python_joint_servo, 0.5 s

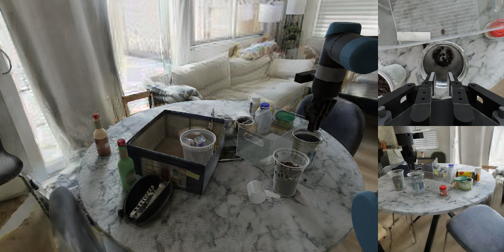R joints -225 -92 124 -123 -88 -38, 398 -201 167, 5 1 -100, -12 -99 -1, 20. Camera 107 520 520, 71 -53 -46, -61 -79 -3
arm.servo_j([-3.935, -1.614, 2.165, -2.149, -1.535, -0.668])
arm.gripper.move(0.020)

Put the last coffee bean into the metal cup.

arm.servo_j([-4.380, -2.070, 2.597, -2.130, -1.178, -1.471])
